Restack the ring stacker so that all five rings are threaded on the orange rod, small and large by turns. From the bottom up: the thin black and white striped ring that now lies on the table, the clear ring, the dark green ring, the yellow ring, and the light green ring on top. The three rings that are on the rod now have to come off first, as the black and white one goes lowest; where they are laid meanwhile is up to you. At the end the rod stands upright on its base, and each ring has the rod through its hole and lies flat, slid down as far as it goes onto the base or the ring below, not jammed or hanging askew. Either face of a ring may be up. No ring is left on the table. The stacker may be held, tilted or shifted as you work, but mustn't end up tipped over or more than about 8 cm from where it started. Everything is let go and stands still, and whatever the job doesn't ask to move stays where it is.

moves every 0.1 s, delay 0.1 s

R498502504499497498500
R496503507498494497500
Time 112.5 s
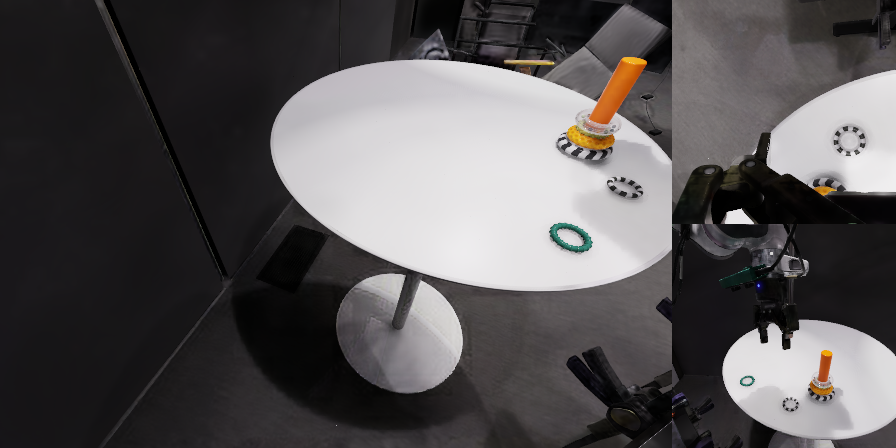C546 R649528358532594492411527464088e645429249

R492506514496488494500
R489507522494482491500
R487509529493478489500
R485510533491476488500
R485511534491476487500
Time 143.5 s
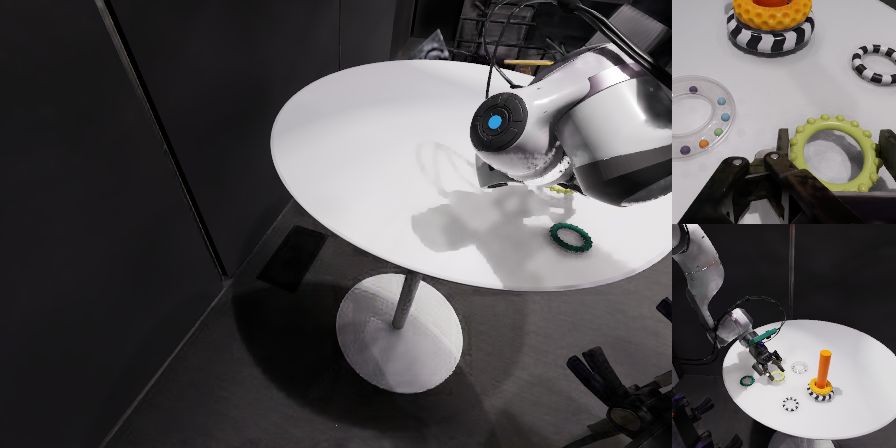C546 R605595374572555542553496415065e607460296

R496507510505498500490
R496504510506498501490
R496502510506498501490
R497501509506498501490
R497501509505498500490
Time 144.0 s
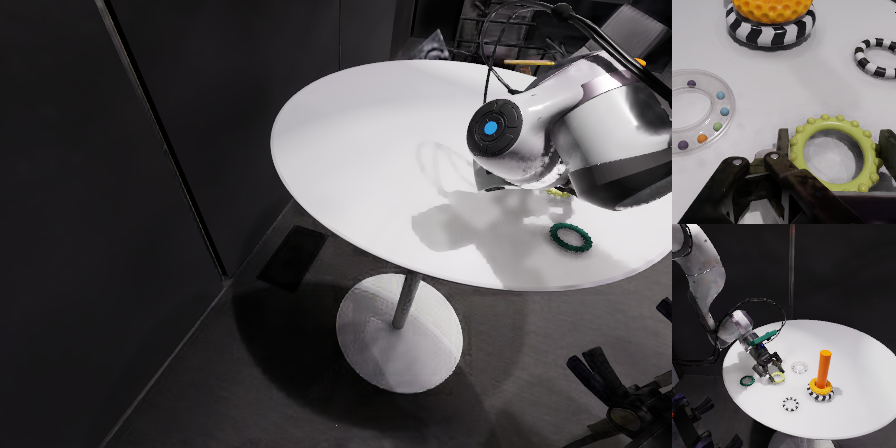C546 R605596374572555542552497415065e606462297

R498502507504498500490
R499502505503499500490
R500501504
R500500502
hold
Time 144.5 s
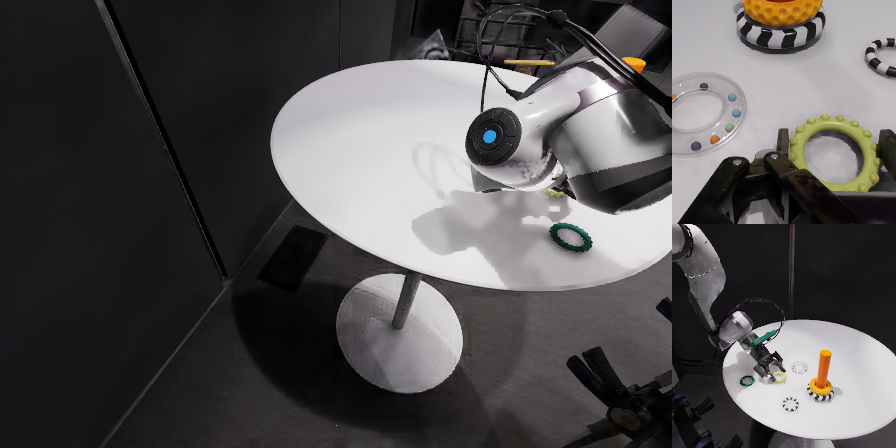C546 R604597376571553546554500416065e605463297

hold
hold
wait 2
R501500499499500500517
R501500499499500500517
R501500499499500500517
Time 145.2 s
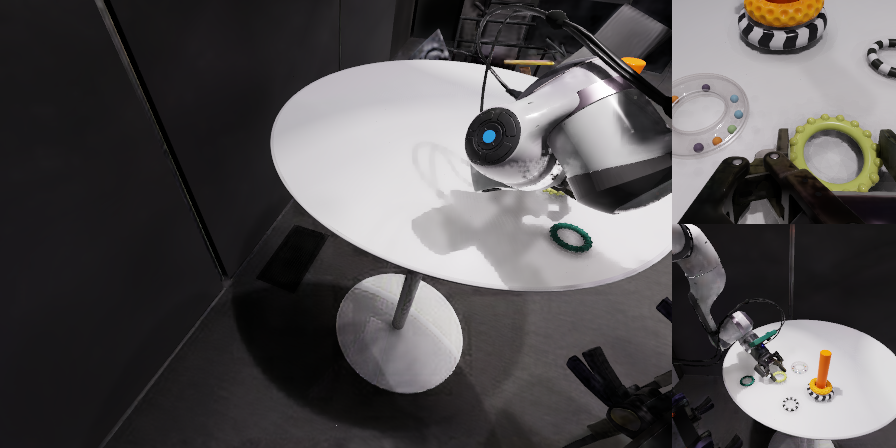C546 R604597377571553546554501416068e605463297

R501500499499500500509
hold
hold
hold
hold
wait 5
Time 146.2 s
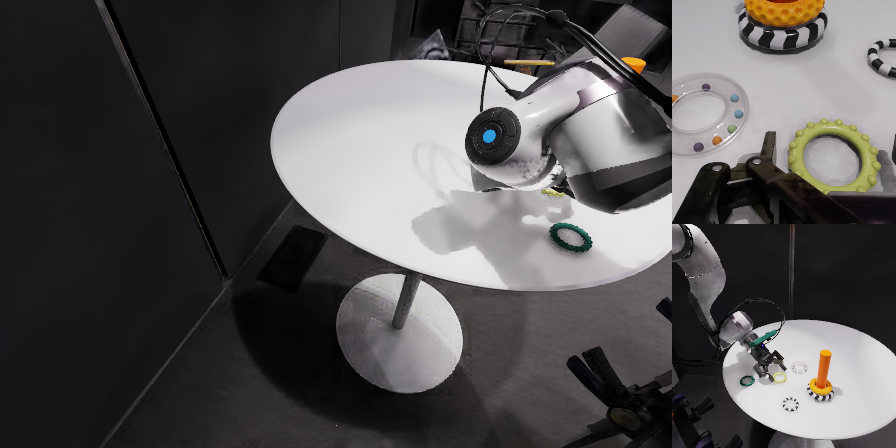C546 R604597377571553546554500416082e605463297

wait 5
R497491497
R494483495
R494472498500500500506
R495463500501500500506
R507466511501501499505
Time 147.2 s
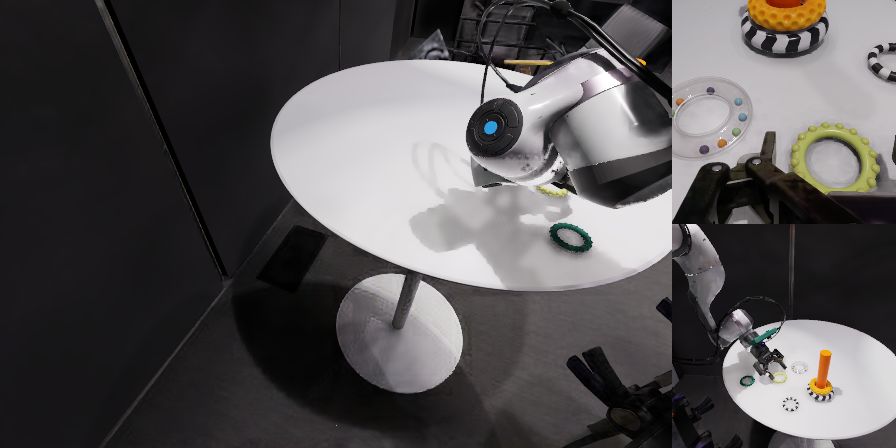C546 R603594377571554546554500416085e606461296

R519473520501503499500
R526482523500503498500
R532489529500504498500
R530492534500503499500
R526494537
